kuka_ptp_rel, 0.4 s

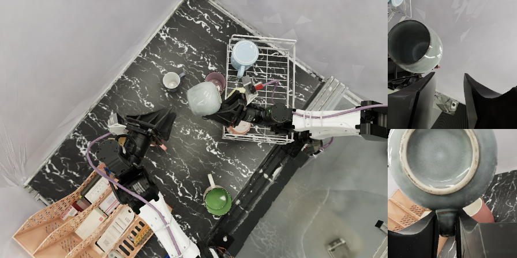R joints 31 70 30 54 6 39, 338 -87 275, 87 43 23, 47 -62 -63, 17. L joints -17 114 122 -33 56 -90, 419 7 386, 25 -94 -23, 41 -12 90, 32. Camera 278 68 1057, 9 -10 -99, -78 -62 0

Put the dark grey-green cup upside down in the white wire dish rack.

R: PTP_REL {A1 -10.67, A2 -12.23, A3 5.04, A4 -26.88, A5 -9.85, A6 -5.81}
R: GRIP(0.6)
L: PTP_REL {A1 -5.73, A2 2.40, A3 3.76, A4 -5.24, A5 -12.21, A6 14.78}
L: GRIP(31.8)
